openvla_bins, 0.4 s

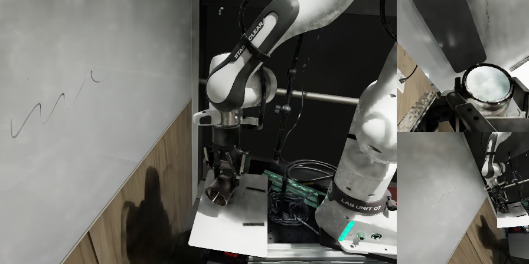R 80 139 783, 3 97 23, 77 12 -62, 60. Camera 683, 0 -84 -55

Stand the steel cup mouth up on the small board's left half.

116 155 112 110 90 143 59
